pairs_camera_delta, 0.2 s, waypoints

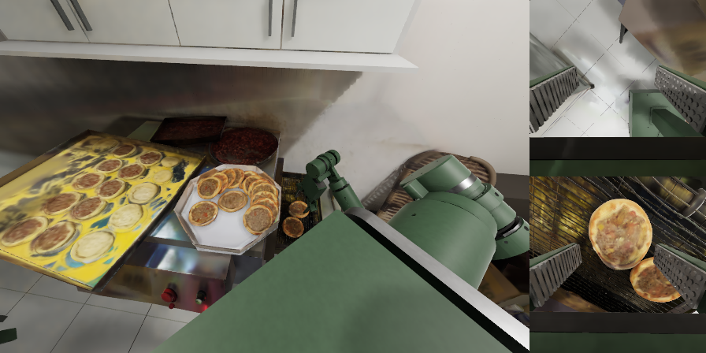R 178 138 891, -15 59 79, 36 78 -51, 83. L -582 363 373, -17 49 86, 81 -43 40, 85. Base. Head -36 45. Camera 792, 0 -71 -71

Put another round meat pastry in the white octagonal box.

R: position x=+3 y=+15 z=+12 grip=+2 | L: position x=+0 y=+0 z=+0 | base forward=+0 left=+0 turn_left=+0.0 | head pan=+0.2 tilt=+0.0
